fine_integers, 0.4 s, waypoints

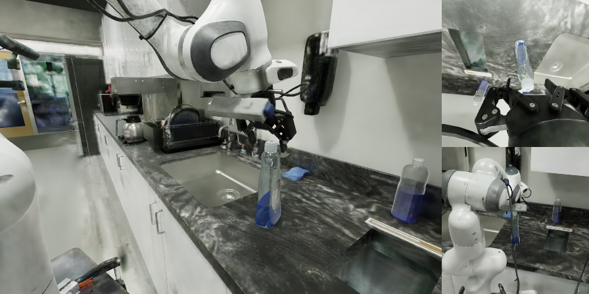R 482 -200 225, 42 -7 -91, 17 99 0, 88. Camera -15 -391 372, 79 54 -27, 56 -83 0
48224,-20048,22461,2280,26982,-516,8820

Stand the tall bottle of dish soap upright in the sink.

50150,-20427,18607,2157,27053,-448,6964
